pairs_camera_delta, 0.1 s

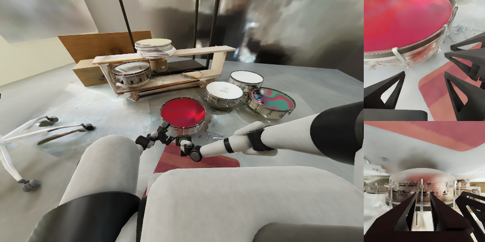R 10 110 743, -1 -24 97, -100 3 0, 29. L -86 101 748, 60 4 80, 66 54 -52, 89. Base. Camera 739, -1 -69 -73

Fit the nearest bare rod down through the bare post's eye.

R: position x=+1 y=+7 z=-14 grip=+1 | L: position x=+0 y=+0 z=+0 grip=-1 | base forward=+0 left=+0 turn_left=+0.0
